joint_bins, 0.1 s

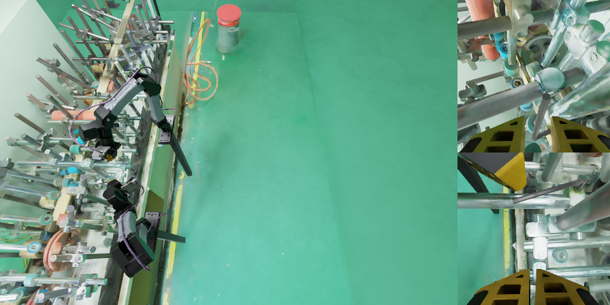R joints 48 80 66 -46 -16 -38, 200 -24 1052, 12 54 -83, 99 -4 12, 0. L joints -52 51 9 19 -2 97, 189 82 985, 60 -70 -39, -15 38 -91, 15. Camera -406 389 2034, 1 -42 -91, -100 -2 0

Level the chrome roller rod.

128 128 128 128 128 128 0 127 122 139 107 126 121 38
